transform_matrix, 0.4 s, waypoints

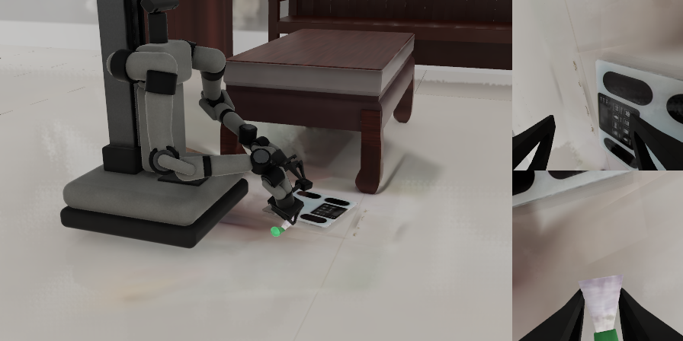R 433 -21 84, 4 48 -88, 88 -43 -19, 29. L 414 130 145, 67 -15 -72, -69 21 -69, 65. Camera 890 -1667 875, -31 89 -34, 94 33 0
right matrix: 0.464 0.885 0.044 0.433 0.767 -0.426 0.480 -0.021 0.444 -0.189 -0.876 0.084; gripper: 0.029
left matrix: -0.254 -0.693 0.675 0.414 -0.966 0.211 -0.148 0.130 -0.040 -0.689 -0.723 0.145; gripper: 0.065

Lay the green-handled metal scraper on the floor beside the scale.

right matrix: 0.797 0.571 0.200 0.463 0.447 -0.778 0.441 -0.003 0.407 -0.262 -0.875 0.099; gripper: 0.000
left matrix: -0.255 -0.691 0.676 0.412 -0.966 0.213 -0.146 0.125 -0.043 -0.690 -0.722 0.144; gripper: 0.066
